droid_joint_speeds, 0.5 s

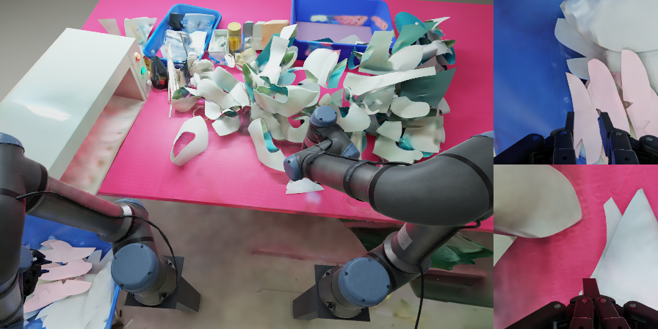R joints -60 -99 -127 -44 90 134, 444 -205 36, -1 0 -100, -96 27 1, 0. L joints 27 -106 -135 -41 74 216, 28 711 -37, 34 -6 -94, -93 14 -34, 26. Camera -140 3 1012, 51 2 -86, 6 -100 1

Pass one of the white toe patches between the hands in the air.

[-0.02, -0.05, -0.07, 0.13, -0.01, 0.27, 0.99, 0.00, 0.00, 0.00, 0.00, 0.00, 0.00, 0.70]
